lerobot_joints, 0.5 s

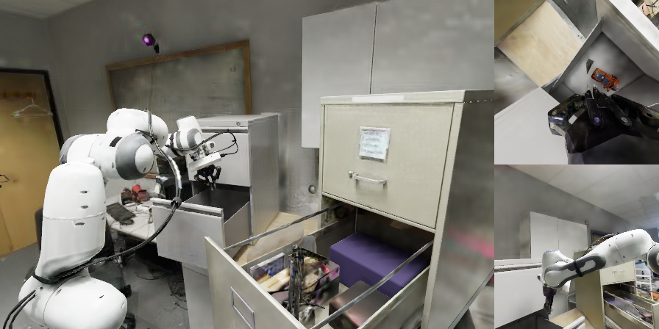R joints 11 14 10 -93 -16 121 -22, 671 194 386, 30 -9 -95, -71 64 -28, 13. Camera -150 -576 768, 80 55 -25, 56 -83 -4
{"j1.pos": 10.6, "j2.pos": 13.8, "j3.pos": 9.8, "j4.pos": -93.2, "j5.pos": -15.8, "j6.pos": 120.8, "j7.pos": -22.3, "grip.pos": 15}

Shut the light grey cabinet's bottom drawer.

{"j1.pos": 13.4, "j2.pos": -7.1, "j3.pos": 11.1, "j4.pos": -120.3, "j5.pos": -24.5, "j6.pos": 133.0, "j7.pos": -0.5, "grip.pos": 10}
